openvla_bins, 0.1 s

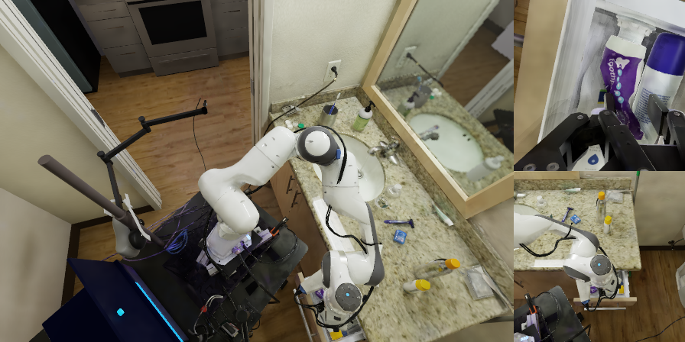R 283 510 950, 9 47 88, 85 -49 18, 38. Camera 996, 0 -53 -85

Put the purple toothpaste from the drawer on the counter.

128 128 128 128 128 128 110
